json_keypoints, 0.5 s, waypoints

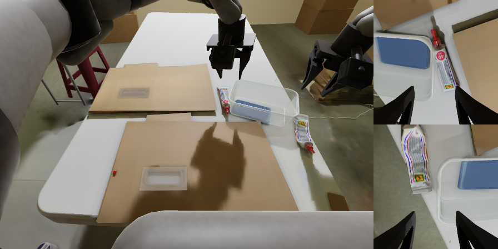R 426 -248 110, 5 14 -99, 35 93 15, 45. L 491 -60 105, -2 -16 -99, 33 93 -16, 46. Base. Camera 63 56 365, 69 -1 -73, 0 -100 1
{"right": {"points": [419.9, -265.0, 228.9, 414.3, -278.7, 105.5, 437.0, -218.1, 115.0]}, "left": {"points": [493.4, -41.4, 223.5, 501.7, -29.7, 99.9, 479.8, -90.9, 110.1]}, "base": [0.0, 0.0, 0.000]}

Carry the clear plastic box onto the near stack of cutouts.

{"right": {"points": [427.7, -258.5, 185.0, 423.9, -268.8, 62.0, 444.4, -214.6, 70.8]}, "left": {"points": [496.7, -48.8, 181.6, 506.9, -40.7, 58.8, 486.0, -94.0, 67.2]}}
